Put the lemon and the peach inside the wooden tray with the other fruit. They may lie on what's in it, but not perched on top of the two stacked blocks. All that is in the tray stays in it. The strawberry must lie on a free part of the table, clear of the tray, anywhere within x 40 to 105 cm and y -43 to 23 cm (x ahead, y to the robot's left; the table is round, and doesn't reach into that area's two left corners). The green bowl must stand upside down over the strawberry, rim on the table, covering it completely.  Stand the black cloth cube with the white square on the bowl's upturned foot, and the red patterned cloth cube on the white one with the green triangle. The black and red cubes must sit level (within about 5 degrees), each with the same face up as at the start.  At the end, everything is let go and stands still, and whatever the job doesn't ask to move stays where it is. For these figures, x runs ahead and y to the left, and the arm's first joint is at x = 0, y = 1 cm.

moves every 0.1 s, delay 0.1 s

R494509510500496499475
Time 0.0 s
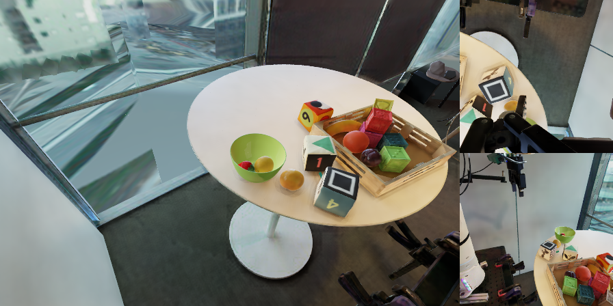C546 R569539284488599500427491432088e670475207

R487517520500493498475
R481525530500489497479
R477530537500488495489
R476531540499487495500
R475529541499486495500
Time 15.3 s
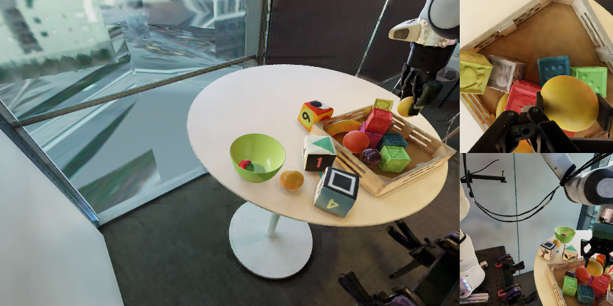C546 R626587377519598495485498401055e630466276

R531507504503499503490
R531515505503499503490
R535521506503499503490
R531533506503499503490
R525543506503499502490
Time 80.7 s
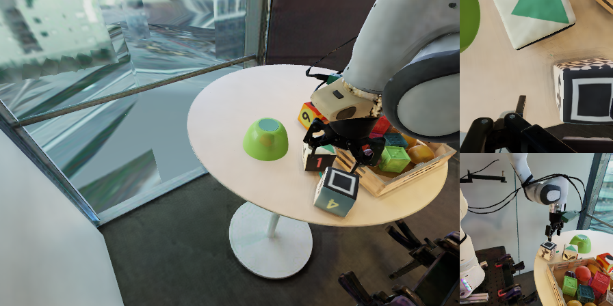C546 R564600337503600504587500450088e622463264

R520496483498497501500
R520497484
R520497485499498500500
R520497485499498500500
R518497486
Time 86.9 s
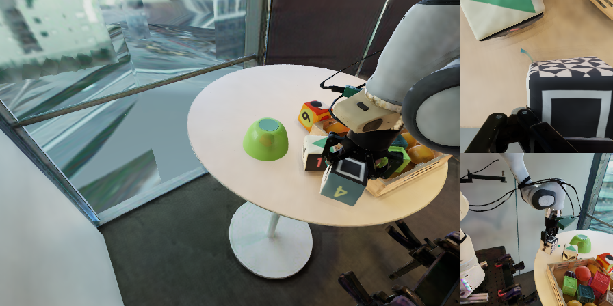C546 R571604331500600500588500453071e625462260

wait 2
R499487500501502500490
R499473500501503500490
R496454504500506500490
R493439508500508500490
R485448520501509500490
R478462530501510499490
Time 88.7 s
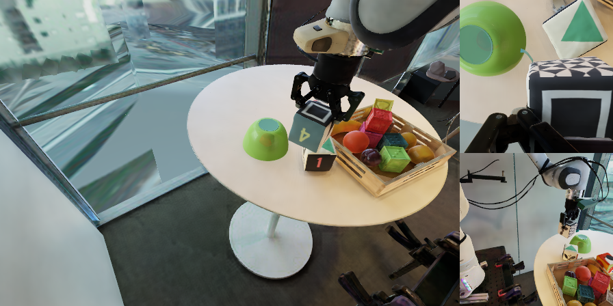C546 R552583356497600500577502436071e620466271

R469510552500508497490
R469511552500508496490
R469511550500508496490
R470516549500508496490
R472520545500507496490
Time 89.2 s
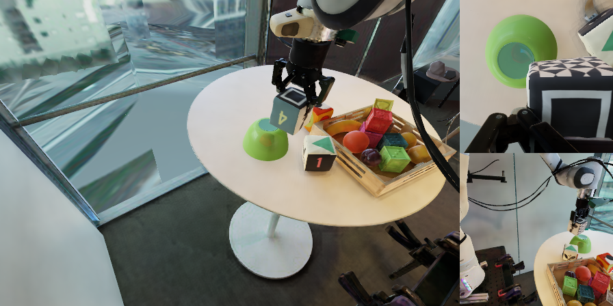C546 R543582369496600499573502431071e615472282

R476522540501507495490
R480522535501506495490
R485519528501505495490
R490520522501504495490
R494521517502503495490
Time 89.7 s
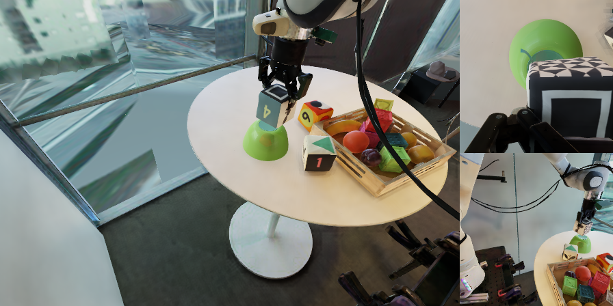C546 R535586380496600498569501427071e609482292

R496521514502503495490
R497521512502503495490
R497521511502503496490
R498521511502503496490
R498521511503503496490
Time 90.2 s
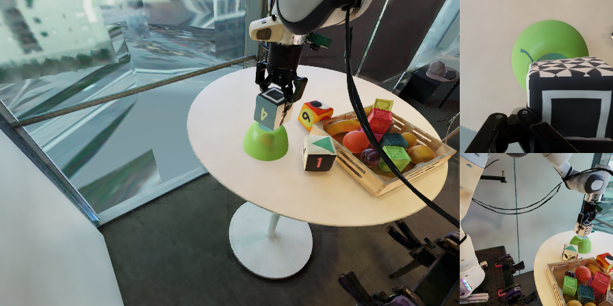C546 R534589381497600497568500427071e608485295

R497518512503503496490
R497516512504503496490
R496513512504502497490
R497513511504502497490
R497512511504502497490
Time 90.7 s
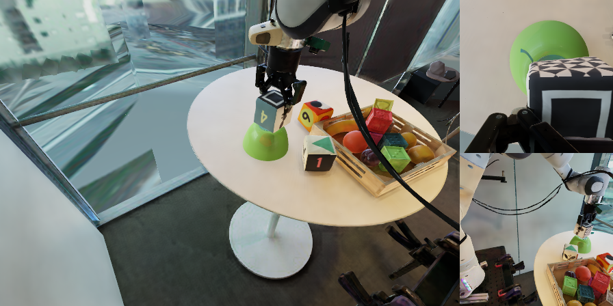C546 R534591381497600497568499427071e607486296

R497512511504502497490
R496511510503502497490
R496509507502501498490
R498505505
R500501503
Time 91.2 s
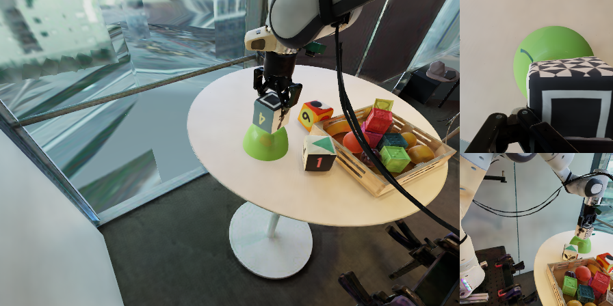C546 R533594384500600500567500426071e605488296

R501498501
R502497500
R501498498
R502499497
R502499497
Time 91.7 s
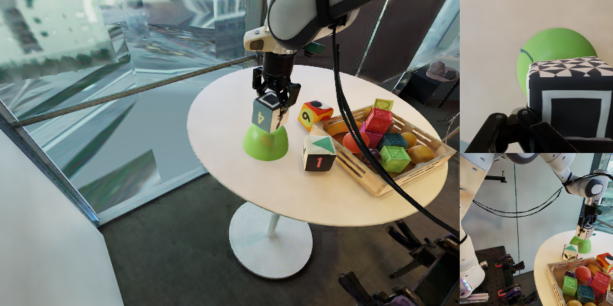C546 R533594385500600501567500425071e605489297

R502499497
R502499497
R502499497
R502499497
R502499497499500500517
R502499497499500500517
R502499497499500500517
R502499497499500500511
R502499497
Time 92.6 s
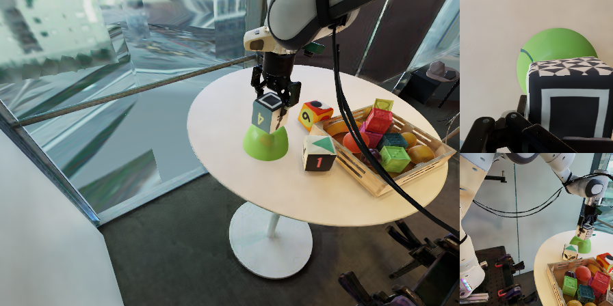C546 R533594385500600500567500425087e605489297

R502499497
R501499497
R501499498
hold
hold
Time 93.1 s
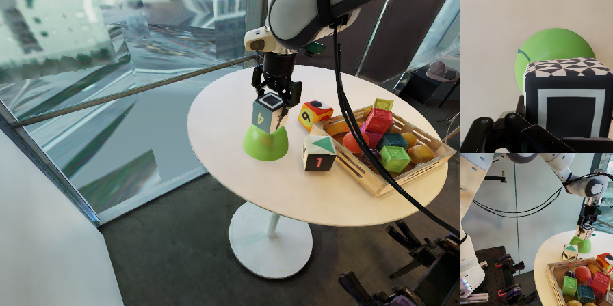C546 R533594384501600500567500425088e605488297

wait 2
R501485501500502500500
R503471502500504500500
R510467506500512501500
R516470511500519501500
R521483514500524501500
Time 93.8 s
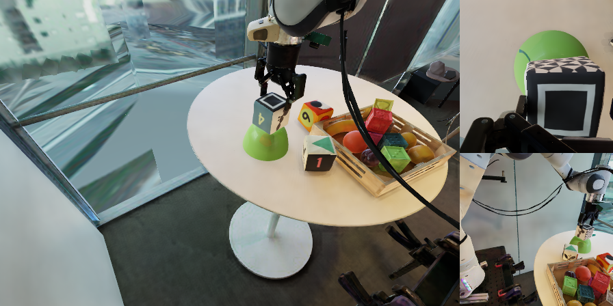C546 R535589384501600500564499423088e606486295

R524495516500527500500
R524505516500528500500
R523509514500528500500
R522509514500528500500
R522509515501528501500
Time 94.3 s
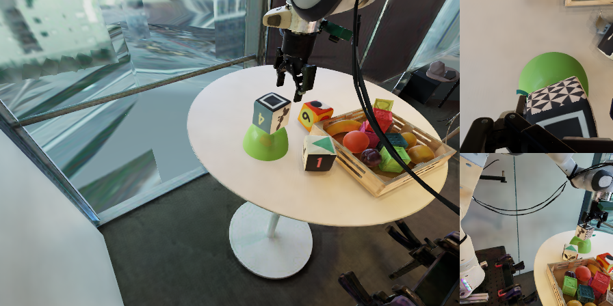C546 R545585390501600499534499406088e609484295

R521508516501528501500
R521508517502528501500
R521508519502528501500
R520508519503528501500
R520509520503528501500
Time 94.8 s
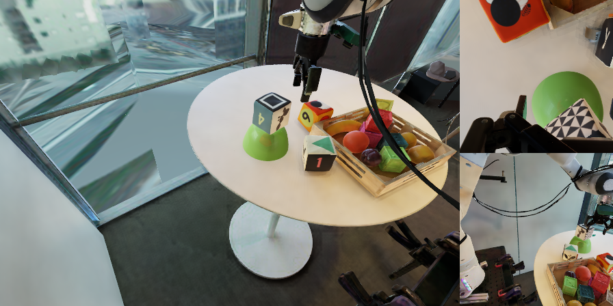C546 R555588394501600498500498400088e611484296

R520509520503528501500
R519510521503528501500
R519510522503528501500
R519511523503528501500
R519512523503528501500
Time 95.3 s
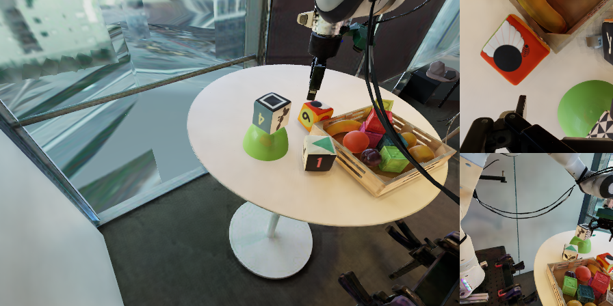C546 R565589399501600497466498406088e612484297

R519514524503528501500
R519514525503528501500
R518515524503528500500
R515514524503526500500
R509512521503520500500
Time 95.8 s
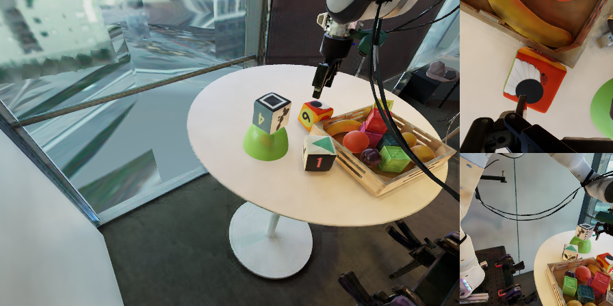C546 R575592403501600497436498423088e613485298

R506512520503517500500
R503512520504516500500
R502512520504514500500
R502513520504513500500
R500511518503509500500
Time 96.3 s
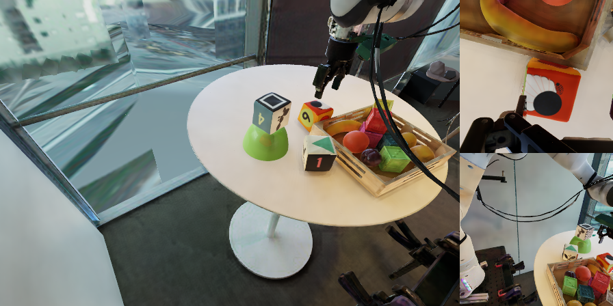C546 R579594405500600497421499438088e614486299

R498512516503509500500
R496513516503510500500
R496513516503510500500
R496512516504507500500
R495509516504505500500
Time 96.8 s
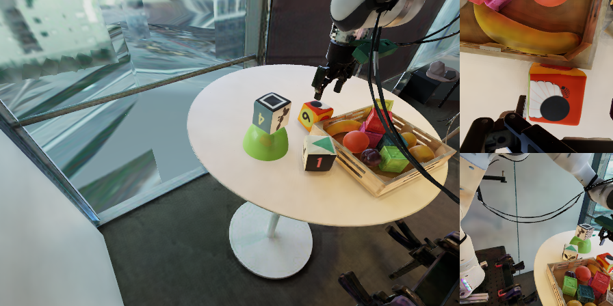C546 R580597406500600497415498447088e614487300

R495507515504503499500
R495506514503502499500
R495506514503501499500
R495506514503501499500
R495505513503501499500
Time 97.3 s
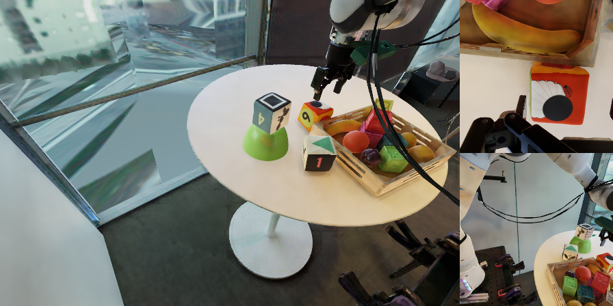C546 R580598407500600498414499449088e613488301

R495504509
R496502506
R499500503
hold
R502499500
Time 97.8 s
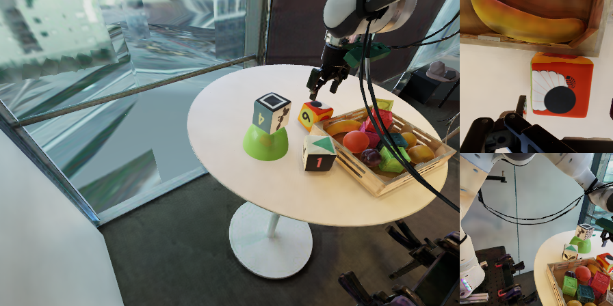C546 R579599410501600500413501450088e611490302

R501499498
R500499498
R500500497
R500500497
R500500497
R500500497
R500500498
R500512499499501501500
R500524501499503501500
R500537502
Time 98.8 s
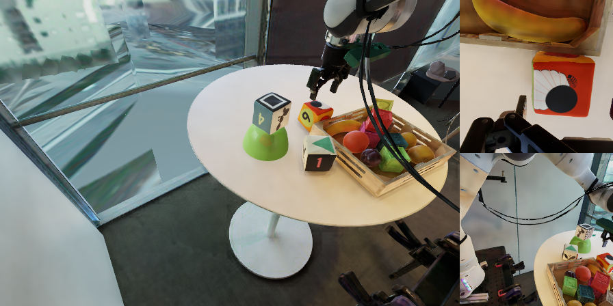C546 R579600410500600500413500451088e611491302

R501545504
R501545504
R500540504
R499525504
R499512504
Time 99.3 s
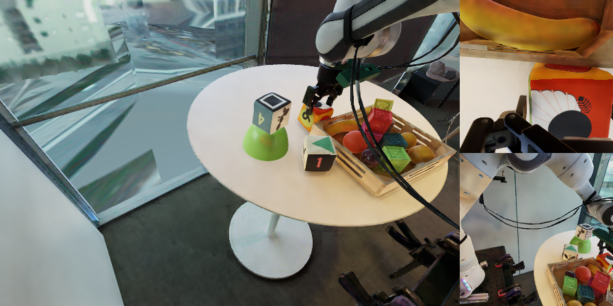C546 R579614410501600499412500452088e609496306

R499503505
R499499505
R499499505501501501460
R499499505501501501460
R499499504501501501460
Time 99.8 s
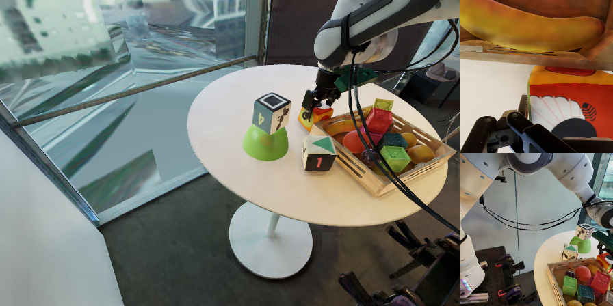C546 R579616410501600499412500452079e609498307

R499500503501501500460
R500501501500500500460
R500501500500500500460
R500501500500500499460
hold
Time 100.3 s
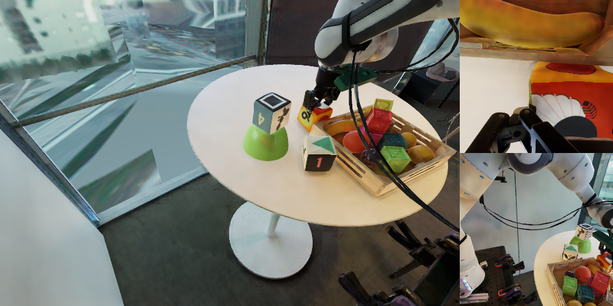C546 R579616411500600500412499453068e610497307

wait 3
R501490500
R501480500
R501466500
R502454497
R504460493
R505470491
R506483490
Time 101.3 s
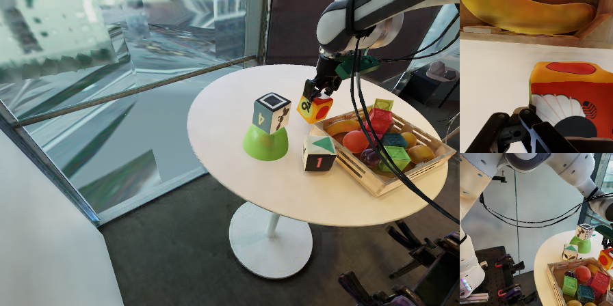C546 R577607413499600502412500453068e610495306

R507492490
R507495490
R507495490
R506495492
R504495493
